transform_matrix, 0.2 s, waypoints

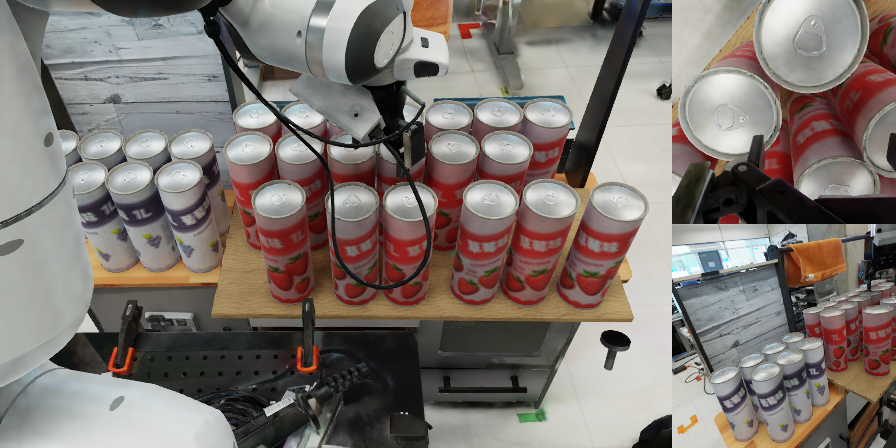R 534 -217 301, 4 -3 -100, 69 72 0, 88. Camera -131 -209 908, 66 6 -75, 5 -100 -4
matrix: -0.718 0.695 0.042 0.534 0.694 0.719 -0.033 -0.217 -0.053 0.005 -0.999 0.301; gripper: 0.088

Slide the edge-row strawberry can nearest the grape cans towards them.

matrix: -0.719 0.694 0.034 0.518 0.693 0.720 -0.027 -0.179 -0.043 0.004 -0.999 0.291; gripper: 0.089
